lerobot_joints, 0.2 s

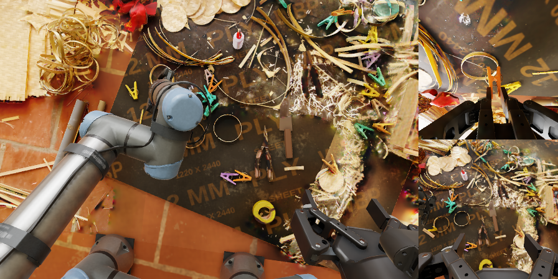R joints -72 -54 -110 -79 81 15, 374 -287 422, 48 -1 -88, -1 -100 1, 88. L joints -102 -111 -111 -33 121 101, 581 111 89, 30 46 -83, -92 37 -13, 16. Camera 438 -109 763, 0 6 -100, 11 -99 -6
{"right_j1.pos": -72.0, "right_j2.pos": -54.4, "right_j3.pos": -109.7, "right_j4.pos": -78.6, "right_j5.pos": 81.2, "right_j6.pos": 15.4, "right_grip.pos": 100, "left_j1.pos": -101.8, "left_j2.pos": -111.4, "left_j3.pos": -111.5, "left_j4.pos": -33.4, "left_j5.pos": 120.9, "left_j6.pos": 101.1, "left_grip.pos": 19}

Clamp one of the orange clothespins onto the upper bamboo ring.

{"right_j1.pos": -72.0, "right_j2.pos": -54.4, "right_j3.pos": -109.7, "right_j4.pos": -78.6, "right_j5.pos": 81.2, "right_j6.pos": 15.4, "right_grip.pos": 100, "left_j1.pos": -105.4, "left_j2.pos": -116.3, "left_j3.pos": -108.6, "left_j4.pos": -36.0, "left_j5.pos": 133.7, "left_j6.pos": 105.1, "left_grip.pos": 0}
